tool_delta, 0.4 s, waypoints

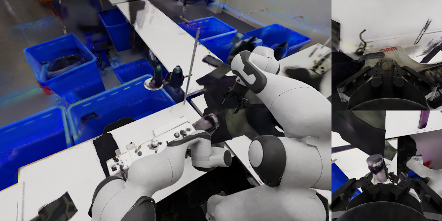R 368 631 470, -24 91 -33, 32 -25 -91, 85. L 138 886 301, -43 82 37, -86 -26 -44, 31. Camera 1004, 0 81 58, 100 0 0

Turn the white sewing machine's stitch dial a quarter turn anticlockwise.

R500500500 L495505505542497473469
